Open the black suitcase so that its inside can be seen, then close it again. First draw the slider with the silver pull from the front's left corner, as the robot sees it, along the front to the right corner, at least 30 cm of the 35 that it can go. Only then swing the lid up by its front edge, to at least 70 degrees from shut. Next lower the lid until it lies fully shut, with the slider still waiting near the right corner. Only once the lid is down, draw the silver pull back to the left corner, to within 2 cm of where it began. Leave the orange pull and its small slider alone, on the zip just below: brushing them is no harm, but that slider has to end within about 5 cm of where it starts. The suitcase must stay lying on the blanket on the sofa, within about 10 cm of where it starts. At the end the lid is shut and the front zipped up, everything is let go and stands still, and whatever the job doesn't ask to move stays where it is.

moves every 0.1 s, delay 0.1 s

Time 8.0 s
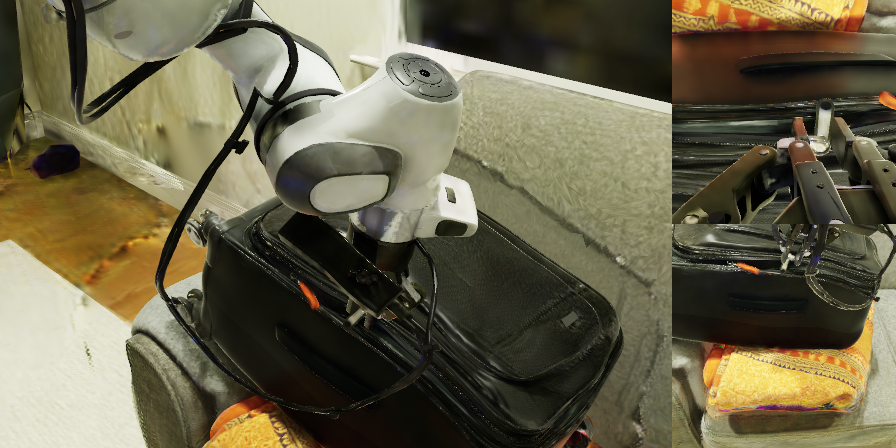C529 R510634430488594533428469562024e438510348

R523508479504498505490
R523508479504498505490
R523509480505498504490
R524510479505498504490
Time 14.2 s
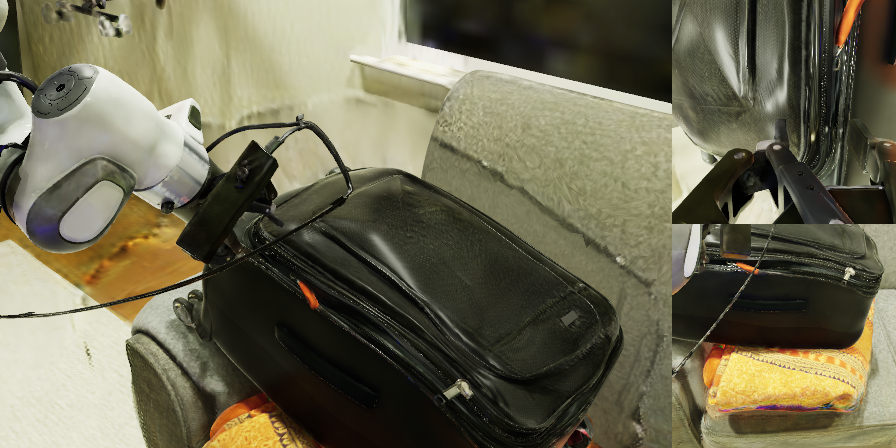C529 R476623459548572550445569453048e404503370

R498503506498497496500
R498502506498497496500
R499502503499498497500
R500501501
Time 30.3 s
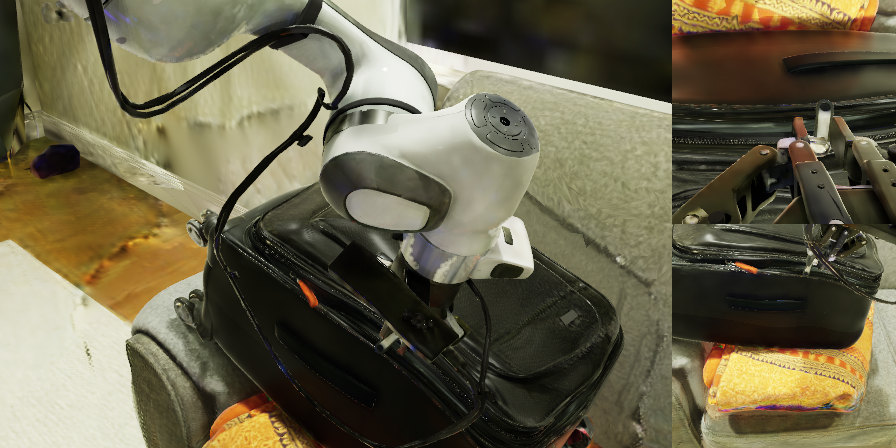C529 R515636426485592536429465561024e429514368

R476492522496501496490
R476492522496501496490
R476493522495501496490
R476494522495501496490
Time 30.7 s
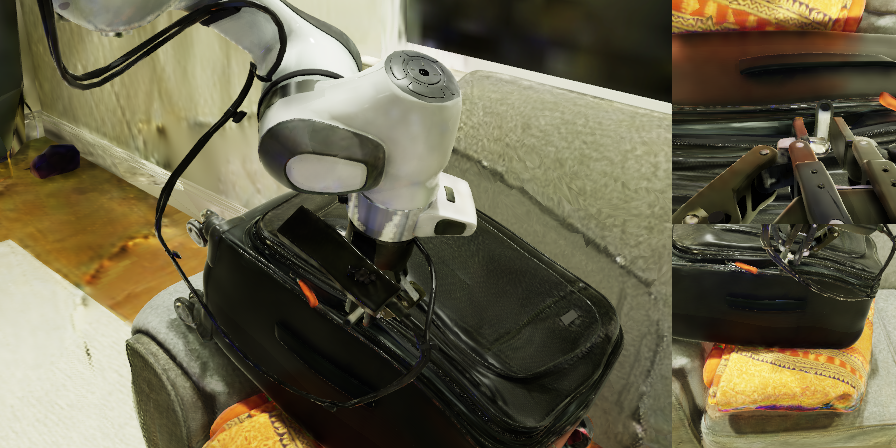C529 R505632434491595530428473564023e420509369

R477495522496501496490
R477496522496501496490
R477496522496501496490
R477497523495501495490
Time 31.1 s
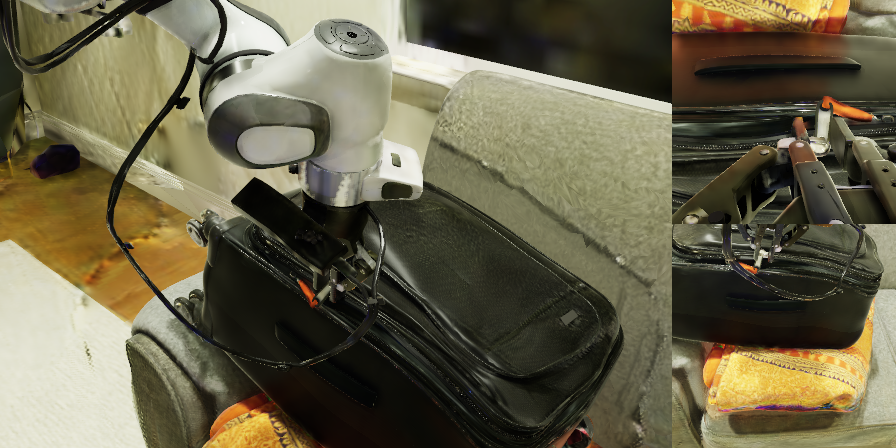C529 R495630443497597525428480566023e412506370

R477498523496501495490
R478498523496501495490
R479499522496501496490
R479499523495502496490
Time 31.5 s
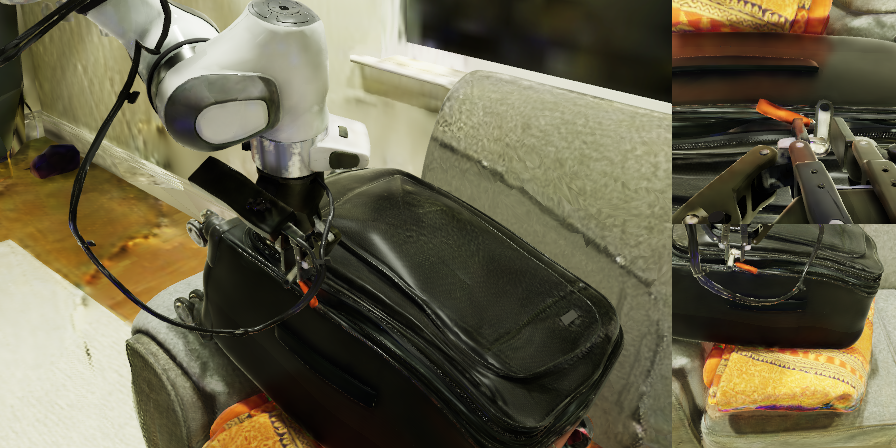C529 R484629452503598520428489568023e406505372

R488500514497501497490
R490501512497501497490
R491501511498501497490
R487501515497501497490
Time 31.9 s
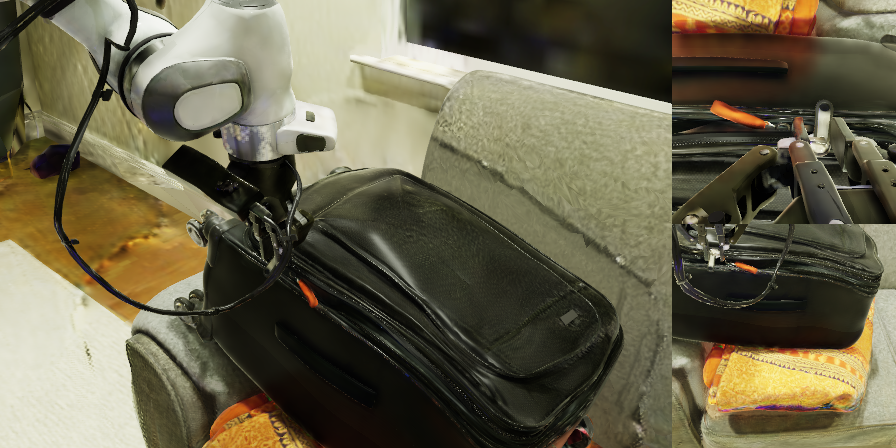C529 R478629457507598516428494570023e402506374

R492501510
R496501506498500499490
R497501506498500499490
R495501508498500498490
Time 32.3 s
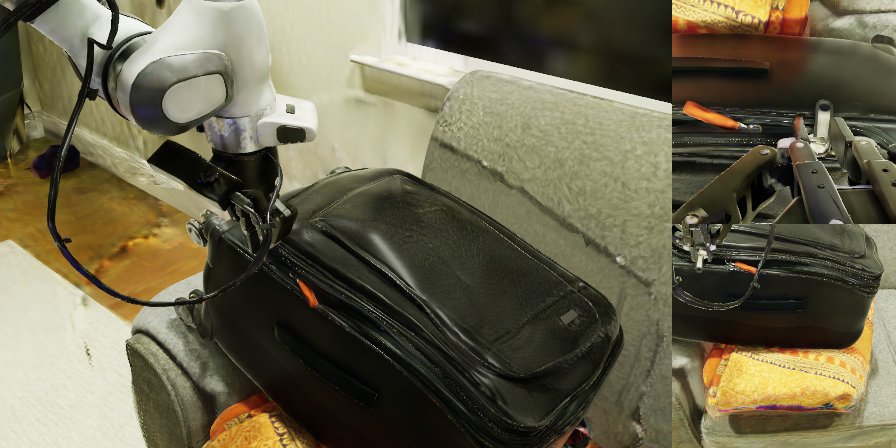C529 R475629460509599514429497570023e400506375

R495501508
R496501506499500498490
R497501506
R496501507498500498490
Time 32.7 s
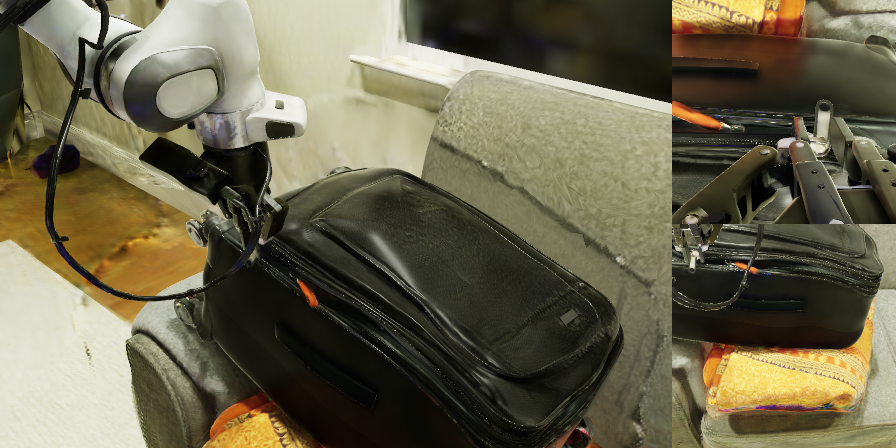C529 R472629462511599513429499570023e398507377

R497501506
R499501504
R502501501
R502501501
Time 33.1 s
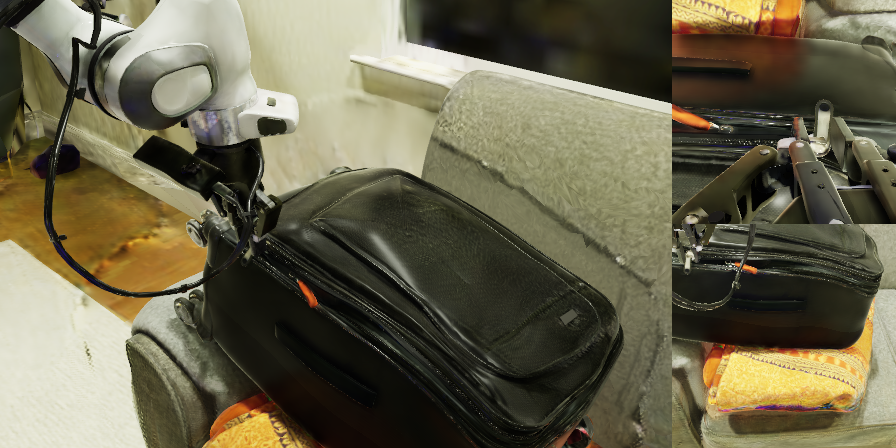C529 R471629464512599512429500570023e397507377

R502501501
R502501501
R501501501
R501501501
R501501501
R501499501500500499524
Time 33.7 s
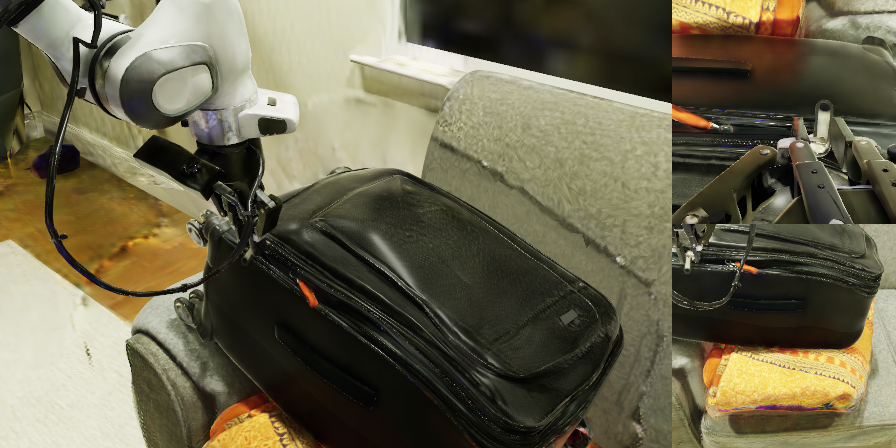C529 R471629464512599511429500570023e397507377

R501498501500500499525
R500489500500500499525
R497480498500501500517
R494466495500501501509
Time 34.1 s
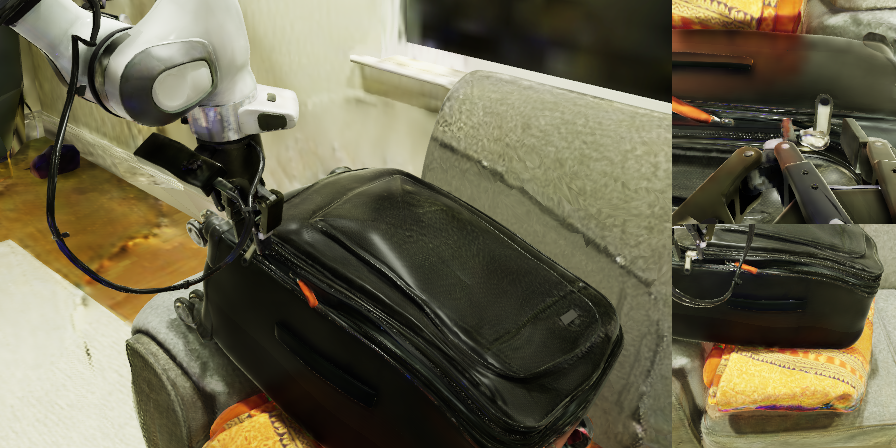C529 R472625464513598512429501570048e397506375

R493458493
R495474494
R497494496
R500507499
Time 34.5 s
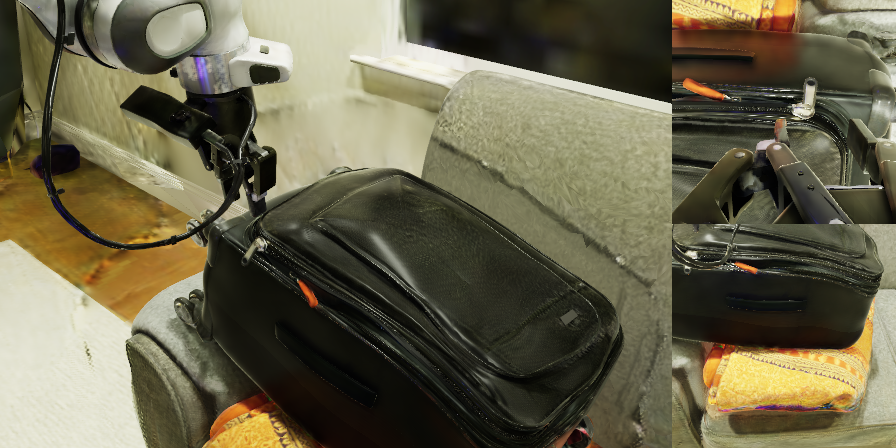C529 R470614462512599511429500570048e396501369

R500502501
R498498501
R498499499
hold
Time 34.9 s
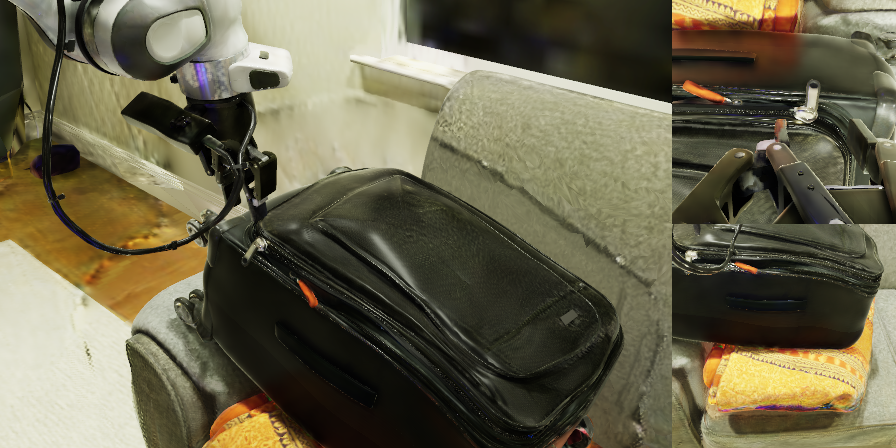C529 R470615462512599511429501571048e396501369

hold
hold
hold
hold
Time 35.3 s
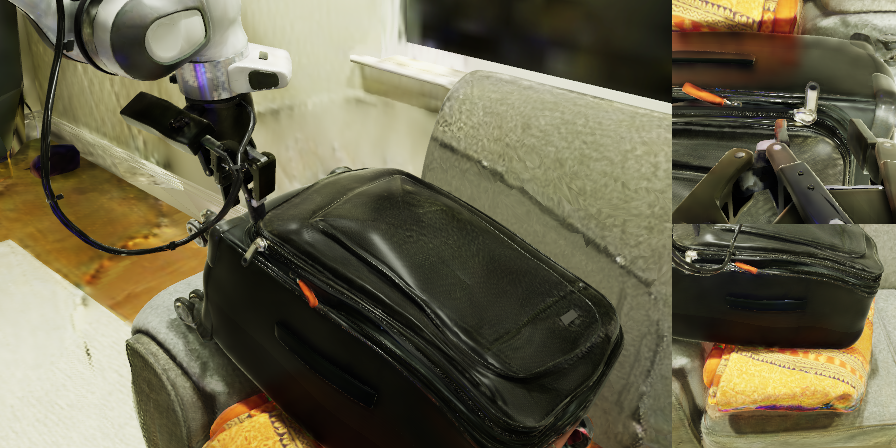C529 R470615462512599511429501571048e396501369

hold
hold
hold
hold
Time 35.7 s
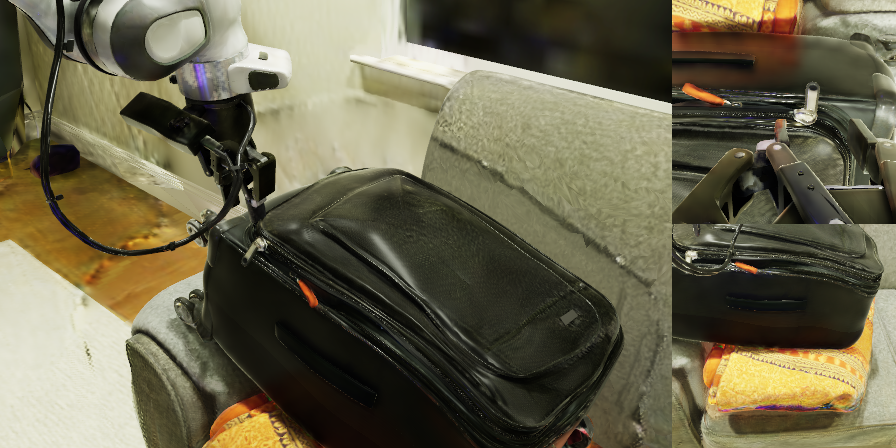C529 R470615462512599512429500571048e396501369

hold
hold
hold
hold
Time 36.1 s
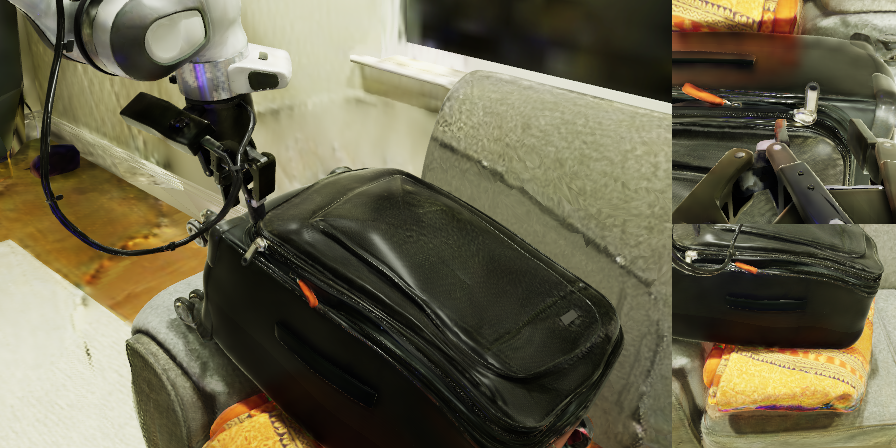C529 R470615462512599512429500571048e396501369

done
